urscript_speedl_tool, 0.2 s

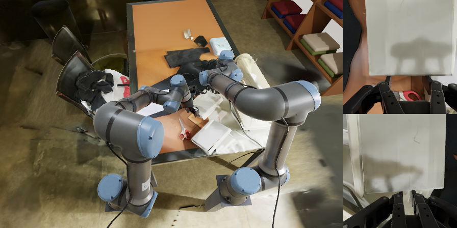R 275 973 792, -6 99 -8, -72 1 70, 15. L 118 978 634, 32 95 -4, 69 -26 -67, 59. Camera 1074, -1 84 54, 100 2 0

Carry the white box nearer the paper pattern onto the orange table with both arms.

speedl(in_tool([0.009, 0.147, -0.030, -0.09, -0.02, 0.17]), a=5) # right
rq_move(209) # right
speedl(in_tool([0.008, -0.173, -0.068, 0.04, 0.00, 0.21]), a=5) # left
rq_move(86) # left
